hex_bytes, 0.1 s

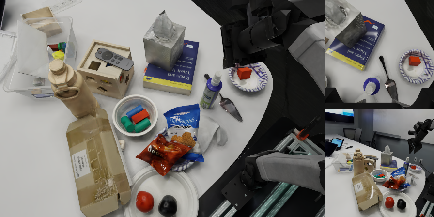R 196 457 362, -13 85 52, 97 1 22, 47. Camera 701, 0 89 45, 100 0 0

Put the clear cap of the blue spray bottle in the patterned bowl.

8097D27F58017F27FC605
